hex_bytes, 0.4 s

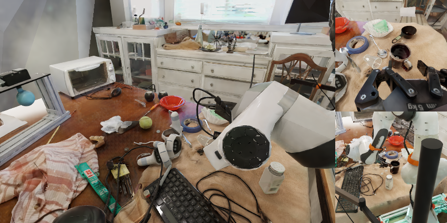R 233 387 449, 33 58 75, 92 1 -40, 67. Camera 506, -1 52 86, 100 1 0

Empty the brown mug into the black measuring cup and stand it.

7E37F29DA8177F17DB000
